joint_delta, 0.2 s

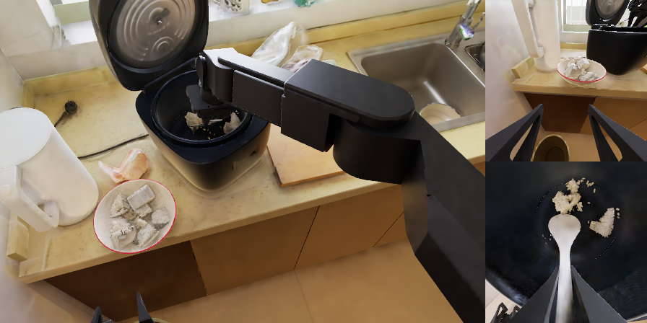R joints -80 -2 91 -35 -101 -31 69, 632 4 168, 9 17 -98, 7 -98 -17, 16. L joints -28 1 10 119 4 -5 -15, 307 253 89, 97 7 -24, 7 -100 0, 70. Camera 113 71 773, 54 -15 -83, -27 -96 0

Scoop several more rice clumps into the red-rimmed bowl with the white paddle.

R514478478530480481495484 L500500500500500500500499
